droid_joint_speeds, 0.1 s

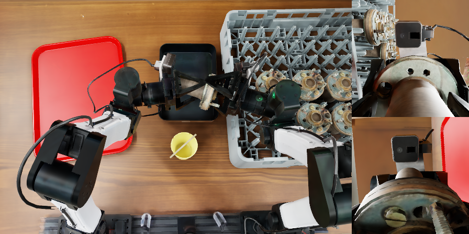R joints 5 96 32 61 -65 89, 335 -62 211, 33 94 -2, -3 0 -100, 93. L joints -18 107 46 59 64 -88, 338 -37 208, 10 -100 -1, 2 -1 100, 68. Camera 42 30 909, 30 -1 -95, -3 -100 0

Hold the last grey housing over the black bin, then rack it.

[0.00, 0.00, 0.00, 0.00, 0.00, 0.00, 0.45, 0.22, -0.05, -0.07, -0.03, 0.21, 0.03, 0.04]
